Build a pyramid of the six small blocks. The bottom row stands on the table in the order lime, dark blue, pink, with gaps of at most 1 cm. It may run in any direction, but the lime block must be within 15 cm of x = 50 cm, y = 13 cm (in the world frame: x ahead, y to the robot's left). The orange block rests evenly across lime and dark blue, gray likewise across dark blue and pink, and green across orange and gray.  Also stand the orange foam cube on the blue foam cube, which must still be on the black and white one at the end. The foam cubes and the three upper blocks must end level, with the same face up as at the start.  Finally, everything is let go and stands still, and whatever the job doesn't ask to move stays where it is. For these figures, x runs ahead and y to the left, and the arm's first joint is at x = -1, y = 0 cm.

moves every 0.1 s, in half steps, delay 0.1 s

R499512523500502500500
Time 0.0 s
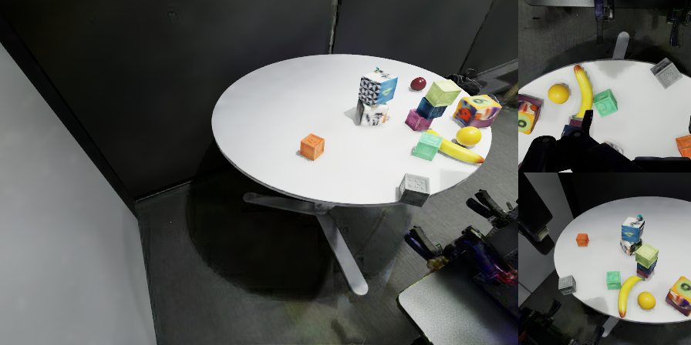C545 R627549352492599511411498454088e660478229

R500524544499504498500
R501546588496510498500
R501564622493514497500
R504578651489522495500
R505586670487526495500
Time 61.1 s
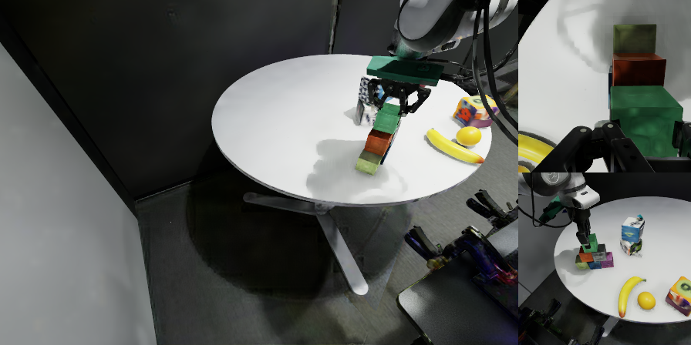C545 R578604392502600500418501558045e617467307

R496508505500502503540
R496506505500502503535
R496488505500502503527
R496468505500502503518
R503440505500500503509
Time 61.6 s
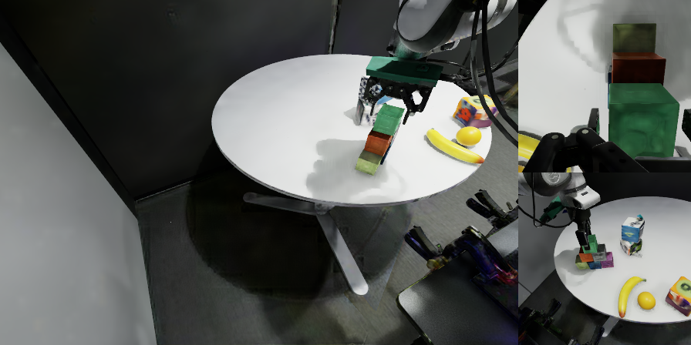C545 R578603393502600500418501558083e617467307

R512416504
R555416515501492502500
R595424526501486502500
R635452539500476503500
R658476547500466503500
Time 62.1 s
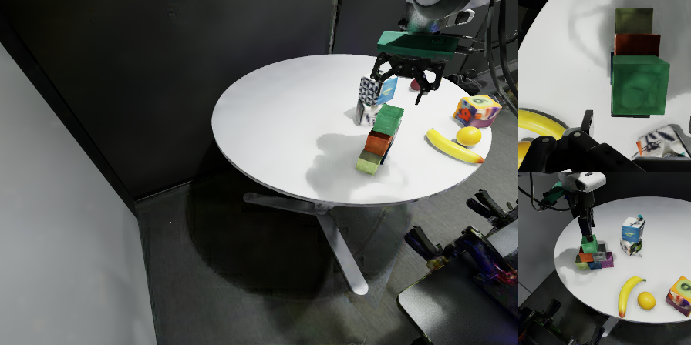C545 R585592397501600500417501556088e623465304

R667500549500458503500
R664514548500454503500
R656526547500450503500
R651536550500448503500
R645546559500448503500
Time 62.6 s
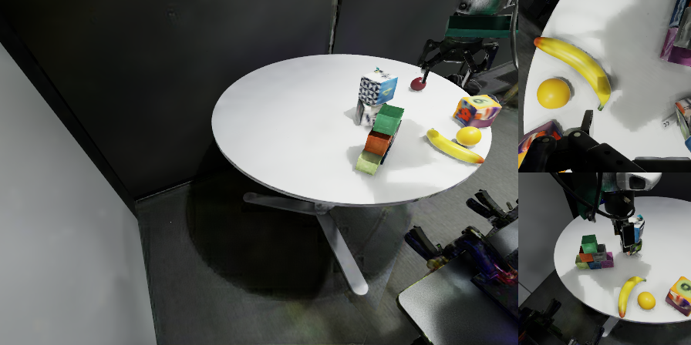C545 R617591407502600500406501535088e630465307

R643552568502448503500
R642558573502450503500
R645564576502452503500
R640570577504456502500
R632576576504460502500
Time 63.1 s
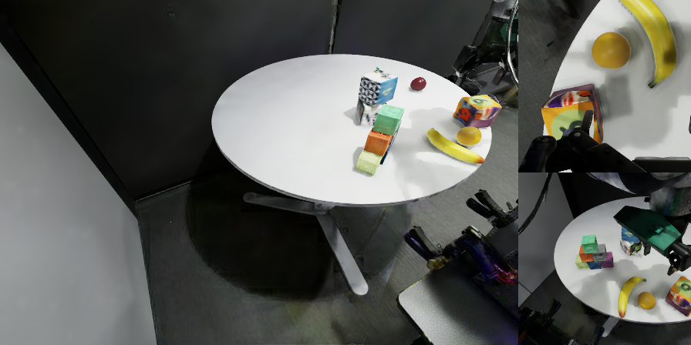C545 R647599416501600498400501507088e632470318

R603574566504470502500
R578572558505476504500
R542560546505484504500
R521550537505488504500
R505532528507492503500
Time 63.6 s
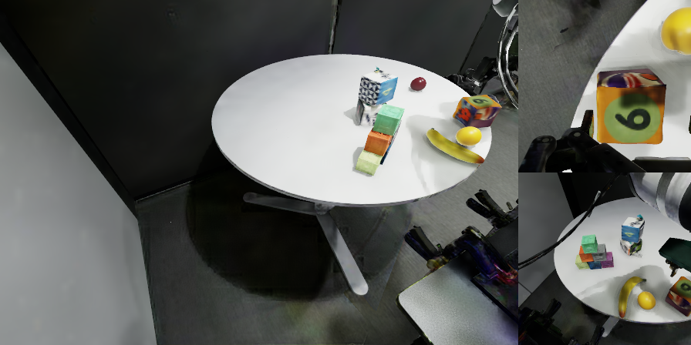C545 R665610424501600497400501493088e635478331

R497520524508494504500
R497512520508494504500
R497508517508494504500
R499506516508496504500
R499508513506496505500
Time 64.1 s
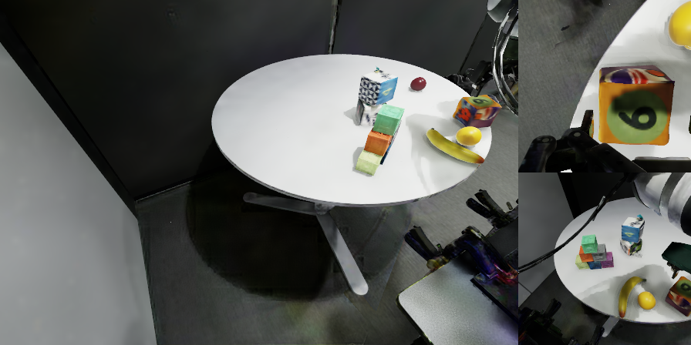C545 R666612426502600498400501492088e635481333

R501508509505496504500
R501506504
R500504503
hold
hold
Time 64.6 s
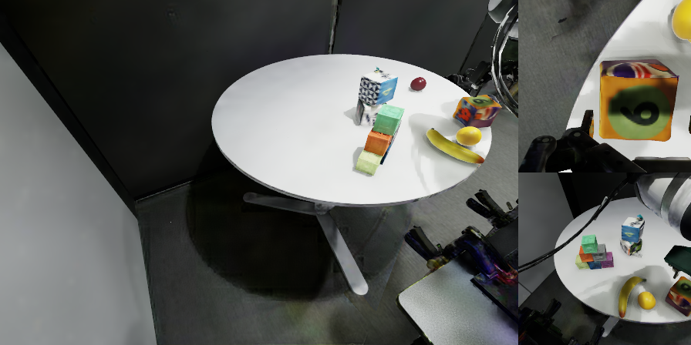C545 R666613427500600500401500490088e636481334

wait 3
R500524497
R500550497
R500568497
R502580496
R503568498
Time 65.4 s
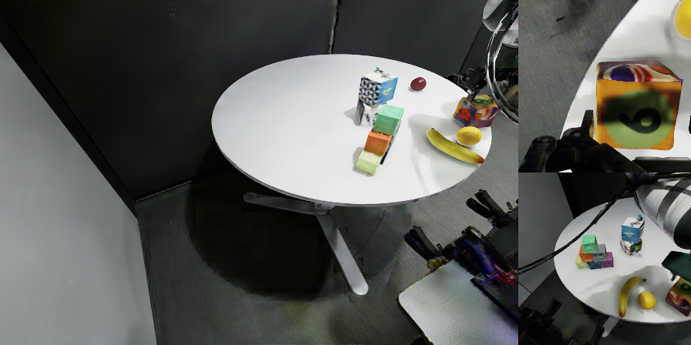C545 R665619427500600501401500490088e636483336

R503550500
R503526505
R503508508
R501500509
R500498507
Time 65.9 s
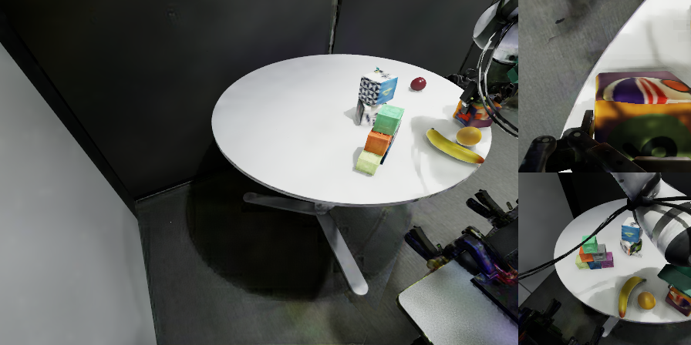C545 R665627426500600500401500490088e636488340

R501500504500502500460
R500500503500502500460
R500502500500502500460
R500504500498500501460
R500504497498500501460
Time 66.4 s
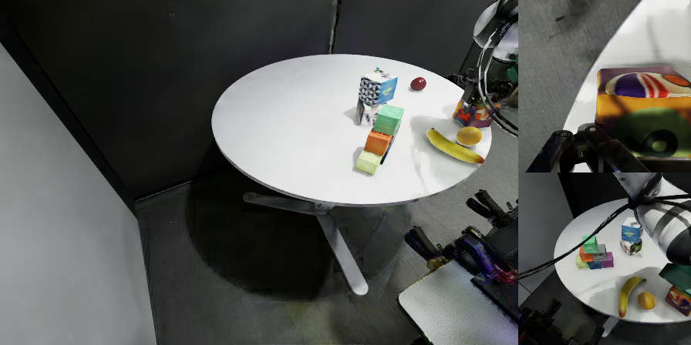C545 R666627427500600501401500490069e636488340

R500504497498500501460
R499482498499500498460
R499460498
R480418502
R458380503497496500490
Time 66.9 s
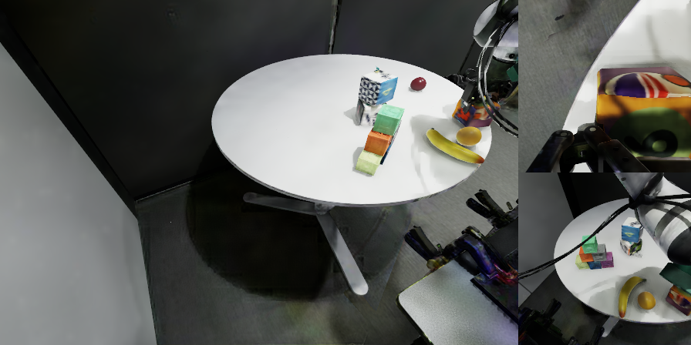C545 R665626428500600501401500490069e636487339

R422350504497492500490
R394334506496488498490
R374340506498482497490
R366350504497480495490
R364366505497478495490
